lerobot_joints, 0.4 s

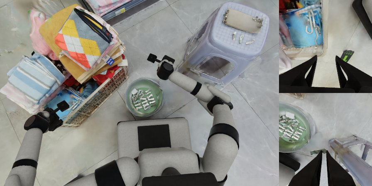R joints -39 23 -52 -103 -16 87 -46, 496 -93 311, 26 -5 -96, 81 -53 25, 11. L joints -72 102 -88 -103 18 26 -57, 214 510 382, -7 0 -100, -76 -65 5, 50. Camera 137 86 1249, 22 -2 -98, -8 -100 0
{"right_j1.pos": -38.5, "right_j2.pos": 22.9, "right_j3.pos": -52.0, "right_j4.pos": -103.1, "right_j5.pos": -16.1, "right_j6.pos": 86.9, "right_j7.pos": -46.2, "right_grip.pos": 12, "left_j1.pos": -72.0, "left_j2.pos": 102.3, "left_j3.pos": -88.3, "left_j4.pos": -102.8, "left_j5.pos": 17.5, "left_j6.pos": 25.6, "left_j7.pos": -56.5, "left_grip.pos": 55}

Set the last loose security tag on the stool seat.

{"right_j1.pos": -51.7, "right_j2.pos": 35.3, "right_j3.pos": -54.4, "right_j4.pos": -107.0, "right_j5.pos": -12.3, "right_j6.pos": 84.0, "right_j7.pos": -54.1, "right_grip.pos": 7, "left_j1.pos": -72.0, "left_j2.pos": 102.3, "left_j3.pos": -88.3, "left_j4.pos": -102.8, "left_j5.pos": 17.5, "left_j6.pos": 25.6, "left_j7.pos": -56.5, "left_grip.pos": 56}
